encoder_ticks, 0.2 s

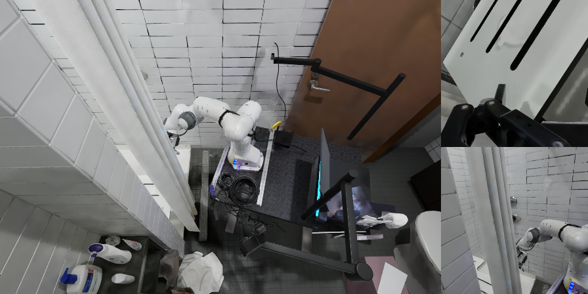R joints -16 96 9 -64 58 122 74, 550 116 -309, 0 86 -51, 66 -38 -65, 85. Camera -79 699 1120, 16 -55 -82, -96 -27 0
1870,3141,2154,1314,2713,3432,2884,85

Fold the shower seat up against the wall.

1875,3144,2158,1315,2716,3439,2882,85
